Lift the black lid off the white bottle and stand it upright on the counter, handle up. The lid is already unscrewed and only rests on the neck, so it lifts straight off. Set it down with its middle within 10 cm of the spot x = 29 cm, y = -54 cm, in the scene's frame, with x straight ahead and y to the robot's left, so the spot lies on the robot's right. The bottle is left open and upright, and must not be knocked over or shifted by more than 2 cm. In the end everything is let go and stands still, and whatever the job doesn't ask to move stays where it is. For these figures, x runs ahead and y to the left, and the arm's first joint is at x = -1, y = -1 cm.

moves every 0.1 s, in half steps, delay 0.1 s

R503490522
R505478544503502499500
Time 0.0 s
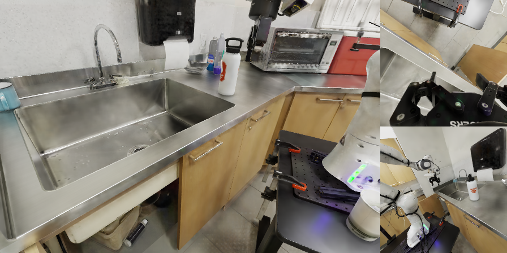C530 R545528395491598482485480403088e662441364

R511460585505502497500
R516444621506502496500
R520434647506502494500
R522434660507502492500
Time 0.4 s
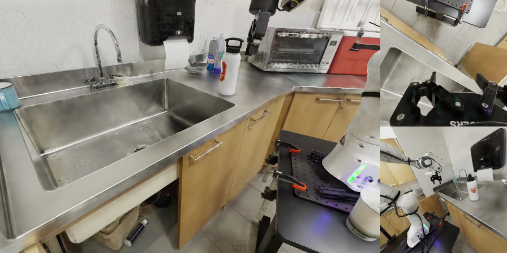C530 R547523408489598484482482403088e661441365

R520438666507502490500
R519442665507502490500
R518448667508502488500
R517450669508502488500
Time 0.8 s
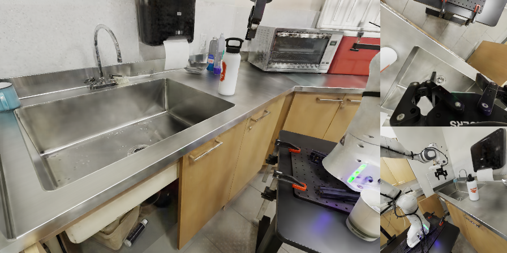C530 R550515428489599488480486403088e656440368

R519454672506502487500
R519458672506502487500
R520462674507502485500
R519464676509502486500
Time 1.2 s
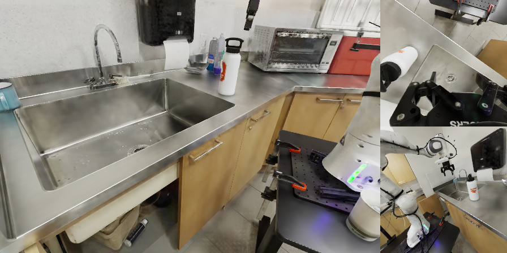C530 R553509452491599491477489403088e645438374

R519468676509502486500
R519470678509504486500
R517476676506504487500
R514480674504502489500
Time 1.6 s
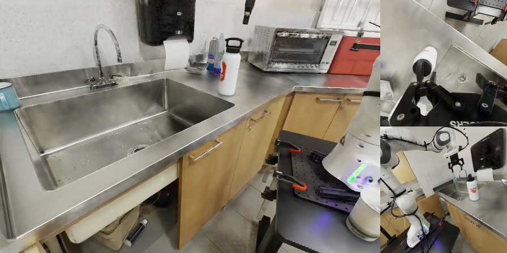C530 R557505476494600497473495404088e633439382

R507488656503502490500
R504494640502502492500
R499498607502500492500
R497498583502500494500
